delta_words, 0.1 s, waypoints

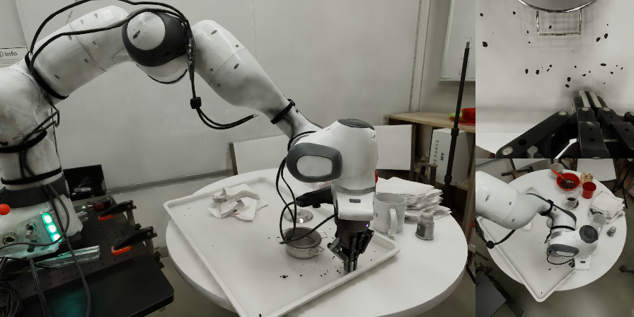R 229 462 581, 1 100 1, 88 -1 48, 4. Camera 485, -2 29 96, 100 7 0

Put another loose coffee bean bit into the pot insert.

R left 15 up 64 away 11 ccw 7 tipleft 1 close 4
